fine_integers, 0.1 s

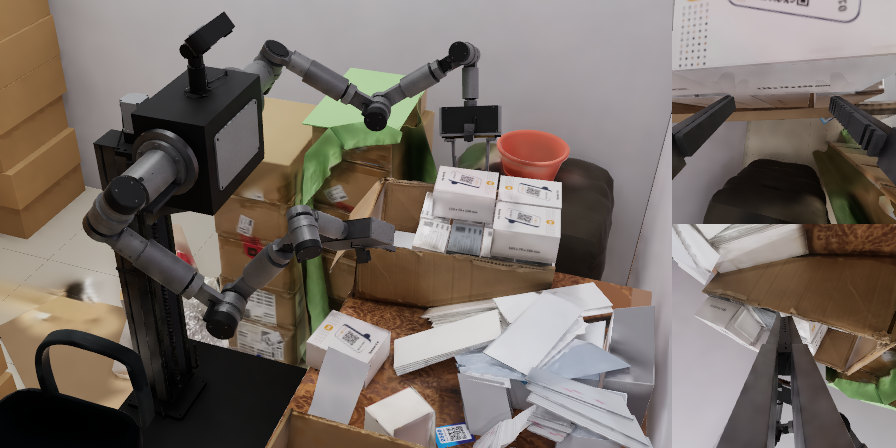R 484 -52 261, 43 66 -61, -88 17 -44, 0. L 577 389 235, 19 -46 -87, -98 -10 -16, 79. Camera 872 -1473 1331, -28 78 -56, 94 34 0
48423,-5245,26096,-15886,15722,2196,0,57661,38933,23467,20789,-19476,6811,7910

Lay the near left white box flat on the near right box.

48892,-4364,25973,-15900,15646,2112,0,57568,38286,23156,20746,-19524,6819,7986
